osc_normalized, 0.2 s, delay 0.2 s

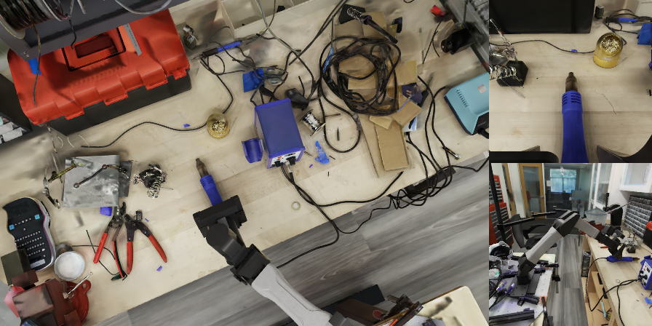R 594 226 42, 86 2 -50, 1 -100 -2, 73. Camera 443 207 1161, 21 -9 -97, -40 -92 0

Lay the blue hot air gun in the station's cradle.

[0.021, 0.003, -0.023, 0.005, 0.004, 0.002, -0.98]
